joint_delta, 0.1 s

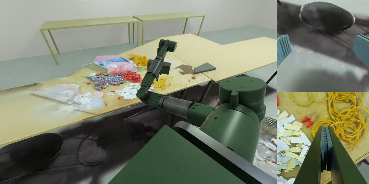R joints 156 -85 -32 -86 -57 112 -10, 550 -685 59, 6 -11 -99, -90 -43 -1, 1. L joints -83 -87 102 -98 13 43 -17, 642 404 -206, 75 1 -66, 0 -100 -3, 86. Torso joints 582. Base. Head -45 42. Camera 121 -43 590, 53 -54 -66, -71 -71 1

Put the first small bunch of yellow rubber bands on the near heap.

R485504509516516480511499 B500500499
